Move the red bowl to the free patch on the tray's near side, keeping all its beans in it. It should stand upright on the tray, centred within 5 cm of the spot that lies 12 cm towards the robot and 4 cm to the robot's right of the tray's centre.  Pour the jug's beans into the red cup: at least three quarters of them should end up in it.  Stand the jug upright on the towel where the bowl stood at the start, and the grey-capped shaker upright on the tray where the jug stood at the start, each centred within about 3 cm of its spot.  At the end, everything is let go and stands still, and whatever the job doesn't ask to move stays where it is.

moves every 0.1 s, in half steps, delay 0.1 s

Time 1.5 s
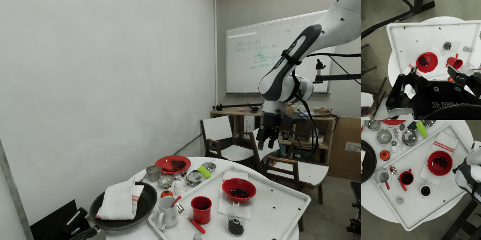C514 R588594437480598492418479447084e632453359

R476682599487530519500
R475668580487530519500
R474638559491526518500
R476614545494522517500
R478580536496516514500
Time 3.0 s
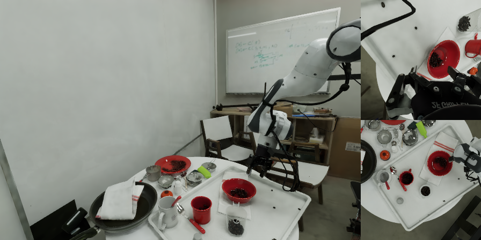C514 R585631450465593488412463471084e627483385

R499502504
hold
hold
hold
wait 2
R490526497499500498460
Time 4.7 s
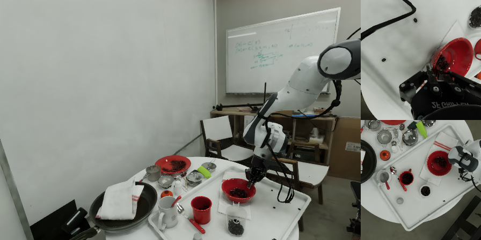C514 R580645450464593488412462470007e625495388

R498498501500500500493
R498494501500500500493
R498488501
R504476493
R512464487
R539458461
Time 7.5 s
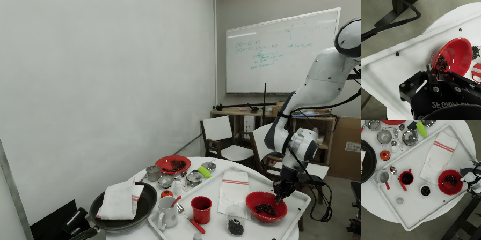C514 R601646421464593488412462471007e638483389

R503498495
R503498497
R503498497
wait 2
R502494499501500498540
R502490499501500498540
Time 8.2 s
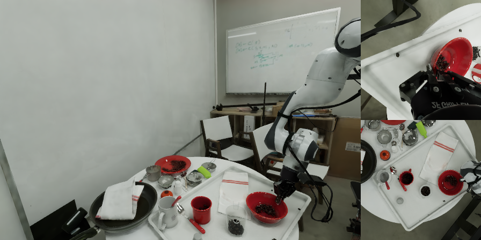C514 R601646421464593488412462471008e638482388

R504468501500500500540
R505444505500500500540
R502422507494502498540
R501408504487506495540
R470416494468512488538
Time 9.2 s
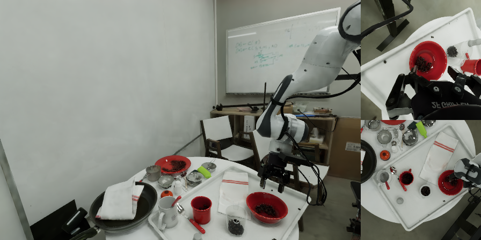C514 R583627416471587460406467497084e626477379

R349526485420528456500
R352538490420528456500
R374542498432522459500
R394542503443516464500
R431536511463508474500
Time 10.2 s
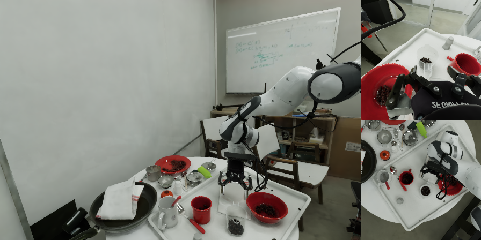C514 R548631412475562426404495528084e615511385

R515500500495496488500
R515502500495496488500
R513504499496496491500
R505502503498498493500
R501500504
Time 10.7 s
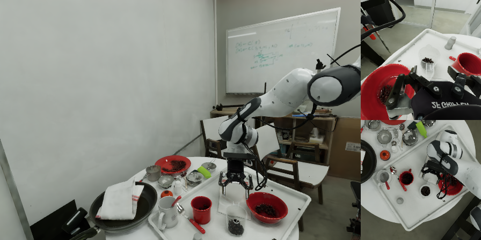C514 R550631411479561424404500527084e615513385

R499498504
hold
hold
hold
hold
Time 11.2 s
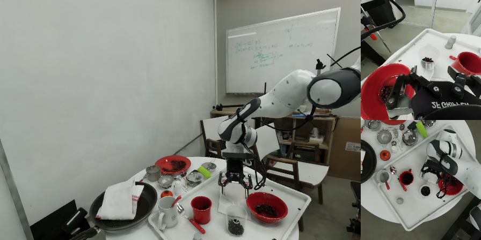C514 R550631412479561424404501527084e615515385

hold
R504524493500504500460
R505548487500510500460
R504554486500512500460
R501554488501514502460
R493530496501510504460
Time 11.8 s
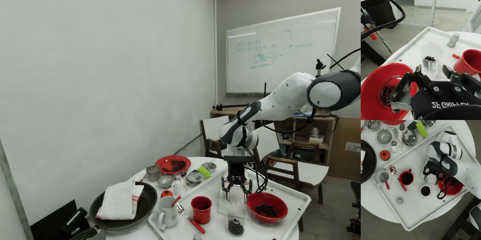C514 R552636410479561424404502528056e615516385

R487508501503508505460
R484498504503506505460
R482496506503506505468
R482496506503506505474
R482496506503506505475
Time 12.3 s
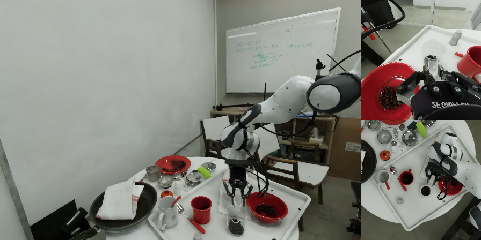C514 R553638409479561424404503529025e615518385

R484490504503506505475
R484484504503506505490
R485458502503506505490
R487432501503504505490
R488402499505502505490
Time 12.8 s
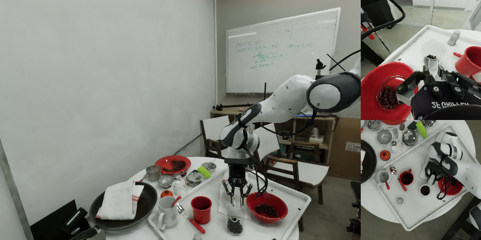C514 R551636411478561424404502530025e615514385

R491378496507500504490
R478362496520492503490
R469354498531484502490
R446368509549470501490
R428386521566460501490
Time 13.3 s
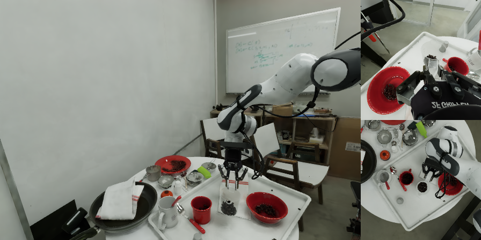C514 R544614415479569431403496524025e613499380

R411416531576454501490
R403442539580450502490
R402466545582448503490
R401480553582446503490
R402492557580446502490
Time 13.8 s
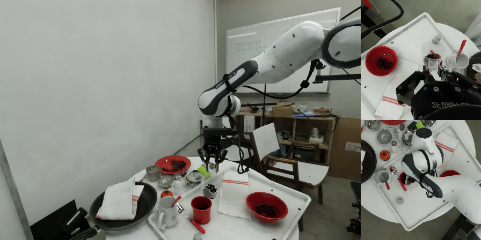C514 R525602422493593463401490496025e604486368

R402496559578448504490
R413502556567454503490
R424508553557460503490
R452514543541472502490
R470514536527480501490
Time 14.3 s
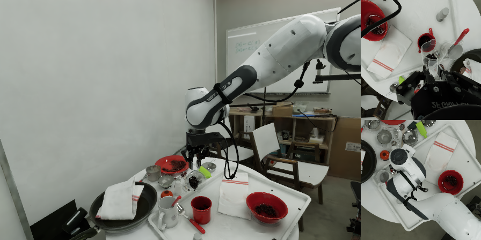C514 R507601429496600506406498465025e596487357

R484510529516486500490
R491504525510490501490
R493500519508492502490
R492500514506492502490
R493502511506492502490
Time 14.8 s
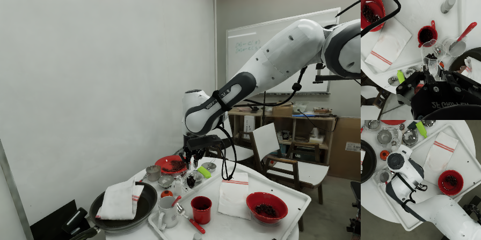C514 R506602431496599510407500463025e594489356

R493502511506492502490
R496504509506494502490
R498504506
hold
hold
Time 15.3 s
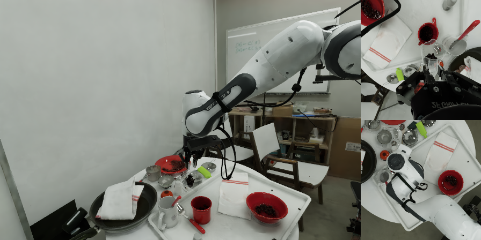C514 R505602433494599513408500460025e594490356

hold
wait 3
R503496497
R505496497504502501490
R513494489515502506490
R522492481524502510490
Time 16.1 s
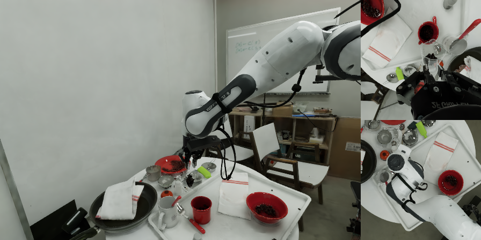C514 R504602434493599516409500459025e593489354

R534496464535502515490
R547494448543504517490
R552498435548504521490
R556504428550506523490
R557508426550506523490
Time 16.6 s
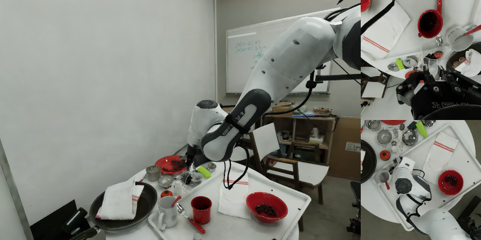C514 R506603431482589541409501458025e590486342

R555510432550506523490
R548510444552504524490
R540510457551504526490
R533508469547504525490
R528506478546504522490
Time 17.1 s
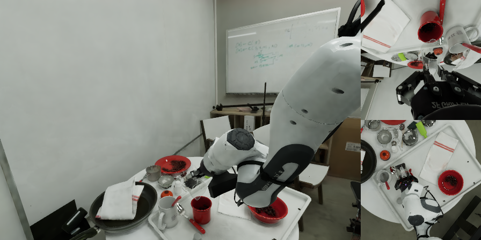C514 R513605416470567567409501458025e583497309

R523504490539504518490
R521502497533504517490
R519502505525504515490
R520500509520504511490
R519500515512504509490
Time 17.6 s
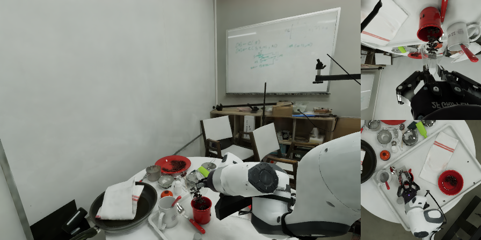C514 R514606412465551579409502458025e584517290

R517500515506506508490
R516500517502506507490
R516500517501506504490
R515500514501506504490
R515502512499506504490
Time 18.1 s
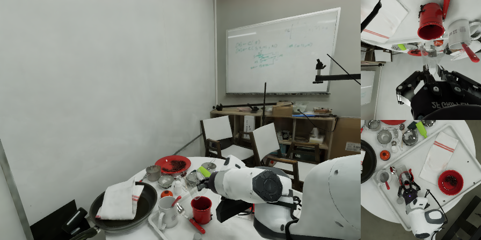C514 R514605413464547580409502458025e585522287

R514504510499506504490
R513506507
R509506504
R506506502
R502504499
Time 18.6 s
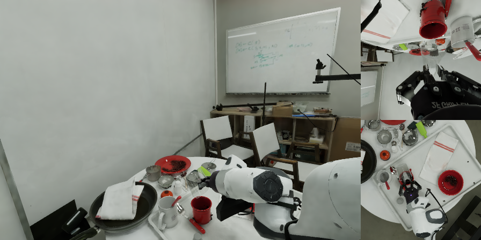C514 R516606414465546581408500460025e586523287

R502504499
R501504498
hold
hold
hold
hold
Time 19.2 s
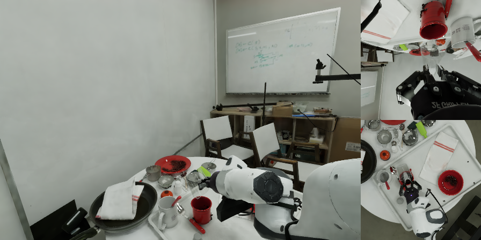C514 R516606414465547581408500460025e585523287

hold
R500494500
R500490500494502498490
R501480504483506502490
R502470507472510505490
R511468515452516508490
R518466519437520510490
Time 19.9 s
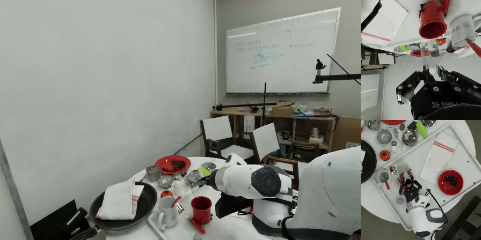C514 R517605416467552579407493465025e585513296

R529464524427524512490
R535460526420524514490
R543458524422522515490
R551460519424520515490
R561466518428516514490
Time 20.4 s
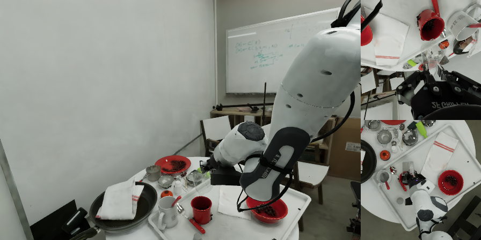C514 R523603425473576559404475488025e587484325

R570476516432516513490
R576488518435516512490
R582498519435516510490
R586510520435516510490
R585516522433516509490
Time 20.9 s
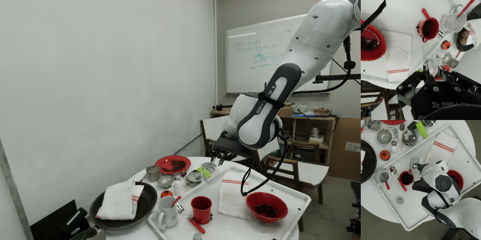C514 R537597434468592524408464517025e616465362

R586524527430520513490
R582530528426522514490
R577544528423524517490
R572560531421526519490
R568582532418528520490
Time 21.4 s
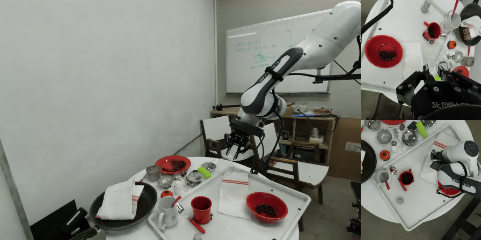C514 R556597442461592490416470546025e639468379

R566600532418528520490
R556616529422526521490
R549626525427524520490
R536630520434522516490
R529632514441520511490
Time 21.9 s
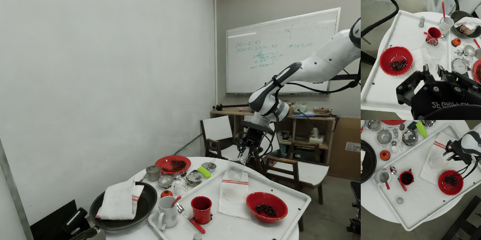C514 R571610449446574460429485569025e651486392

R517626506453516506490
R508620500462512502490
R500608492471506499490
R497598487478504496490
R496586484483502495490
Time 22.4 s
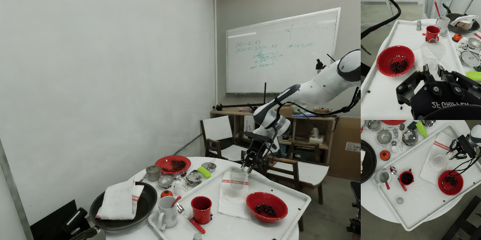C514 R575625453438563452435493576025e654507398

R497578481486500492490
R497570479488498491490
R498566475488498491490
R501558473488496491490
R503552472488496491490
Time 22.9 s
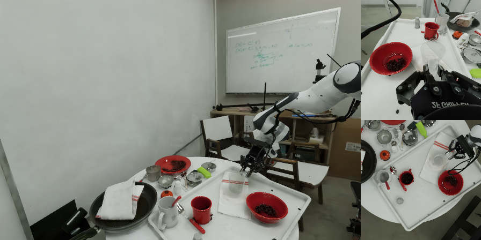C514 R574631454437561452436494577025e653515399

R503546472488496489490
R506544470488496489490
R506542469488496489490
R506542469488496489490
R503538472492498490490
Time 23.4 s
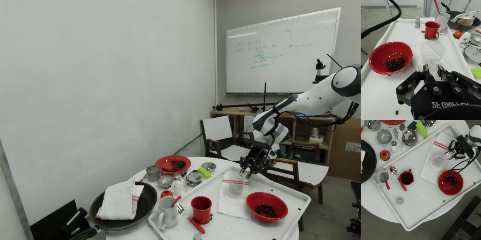C514 R574633453438561450435497576025e652518399

R503528482494498492490
R502514492
R504502501
R505496503
R505496503
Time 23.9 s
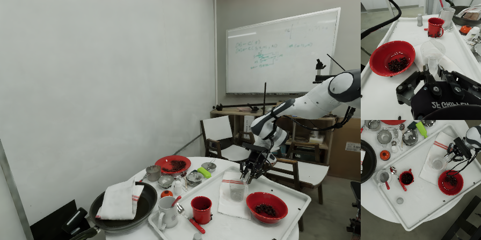C514 R574637450441561448435501576025e650521398

R504496499
R503498497
R501498496
R501498496
R501496496
R501498496
R501498496
R501498496
R501496496
R499496498
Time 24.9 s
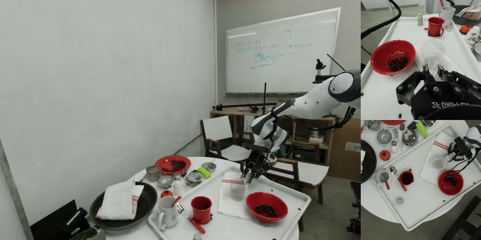C514 R574637451441562448435501576025e650521398

R499496498
R498496499
R498496499
R500496500
R499496502
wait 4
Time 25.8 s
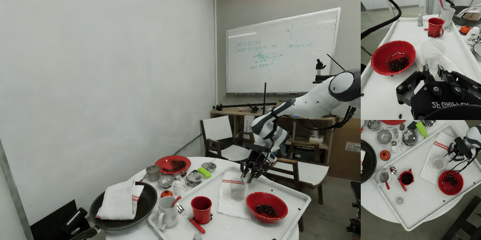C514 R574637450441561448435501576025e650521398

hold
hold
R500498500502500501540
R502496501502500501540
R503478503502500501540
R506460508502502501540
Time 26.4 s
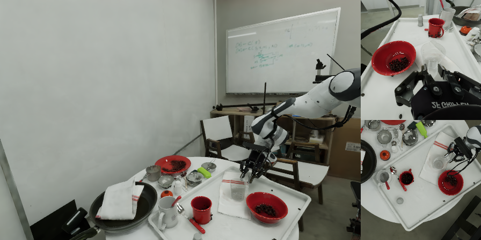C514 R574636450441561448434501575042e650519398

R506444508504498501540
R507432506504496499532
R498438483511484499523
R490448460517474498514
R468470417528458495500
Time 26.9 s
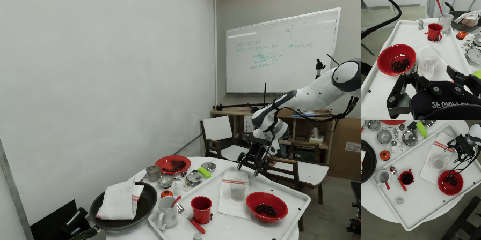C514 R574625450443563447430497572084e650510398

R451490388539446494500
R425502359550436492500
R410506340554430491500
R400502335558426490500
R399498339558426490500
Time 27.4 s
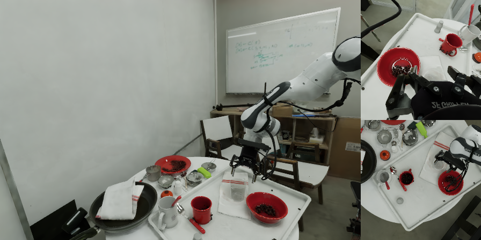C514 R559625426465577447409484537084e639494392

R394496350560426493500
R391494362557426494500
R384502375559426495500
R375510387559428497500
R363526400559430497500
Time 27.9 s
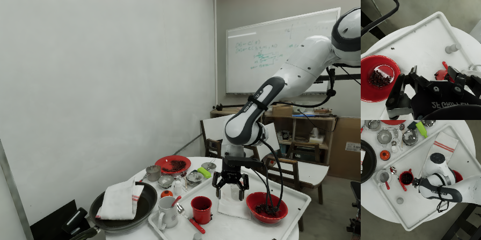C514 R536625396490593466403483483084e617483377

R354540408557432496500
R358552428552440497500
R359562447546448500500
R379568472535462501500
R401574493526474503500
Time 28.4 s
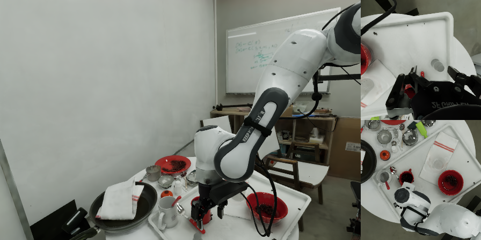C514 R514630376501600493418497442084e598485359

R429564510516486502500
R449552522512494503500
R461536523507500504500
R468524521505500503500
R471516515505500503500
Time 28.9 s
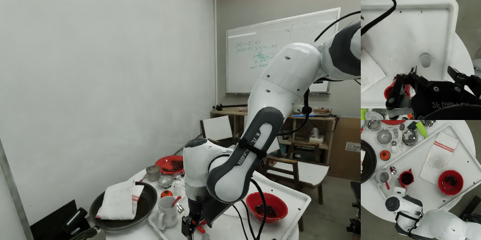C514 R509637376502600498422500437084e592493354

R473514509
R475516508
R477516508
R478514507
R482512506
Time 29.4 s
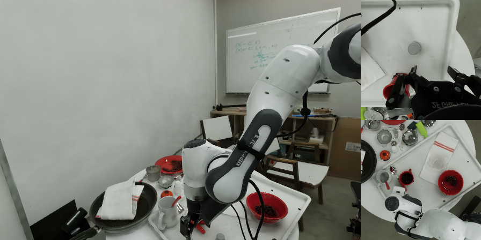C514 R507638377501600499422500437084e591495354

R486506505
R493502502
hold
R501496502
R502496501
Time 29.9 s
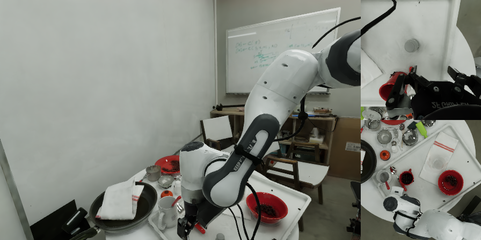C514 R505639377500600500422500437084e590497353

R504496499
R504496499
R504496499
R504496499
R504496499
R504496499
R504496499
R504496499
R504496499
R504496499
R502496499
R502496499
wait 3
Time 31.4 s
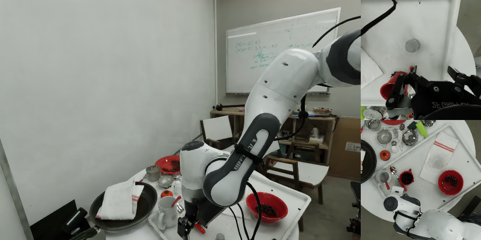C514 R505638378500600500422500437084e590496353

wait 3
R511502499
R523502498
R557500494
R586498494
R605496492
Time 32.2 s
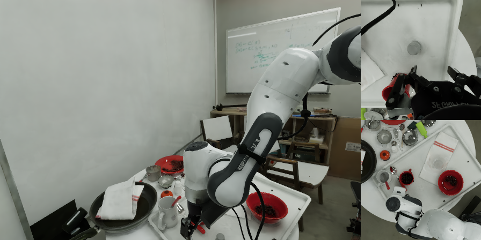C514 R510639377500600500422500437084e591494354

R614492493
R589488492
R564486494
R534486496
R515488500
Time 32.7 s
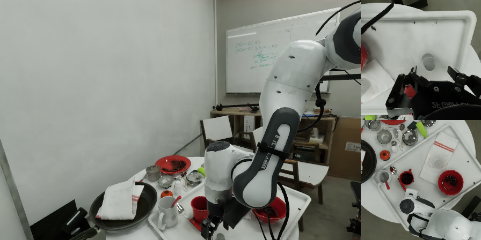C514 R525639375500600499422500437084e595487356

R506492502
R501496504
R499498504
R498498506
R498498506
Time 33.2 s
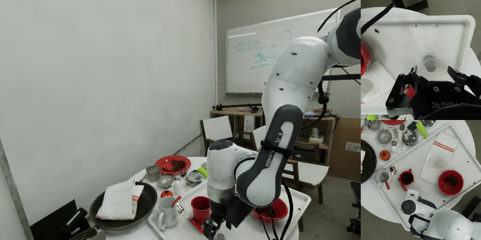C514 R526638375500600499422500437084e596485355

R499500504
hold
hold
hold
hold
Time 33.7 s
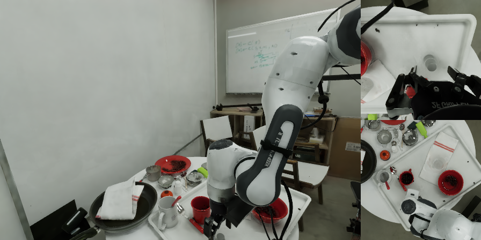C514 R526638376500600500422500437084e595485355

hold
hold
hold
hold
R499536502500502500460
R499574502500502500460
